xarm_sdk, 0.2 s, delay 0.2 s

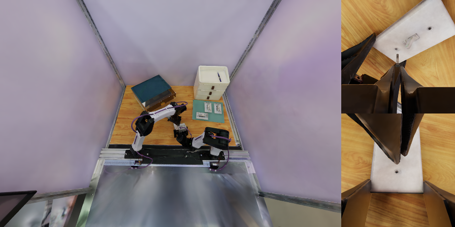R 215 -40 27, 91 26 -32, 28 -96 1, 70. L 241 -28 75, 0 2 -100, 89 -46 -1, 5. Camera -158 25 954, 50 1 -86, 2 -100 0
right.set_servo_cartesian([214.6, -40.4, 26.5, 178.0, -71.2, 17.9])
right.set_gripper_position(692)
left.set_servo_cartesian([241.1, -28.1, 75.4, -179.5, -0.8, 62.9])
left.set_gripper_position(49)

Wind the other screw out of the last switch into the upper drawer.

right.set_servo_cartesian([214.7, -40.2, 26.7, 178.1, -71.2, 17.8])
right.set_gripper_position(557)
left.set_servo_cartesian([240.6, -26.3, 89.0, -180.1, -1.6, 58.1])
left.set_gripper_position(0)
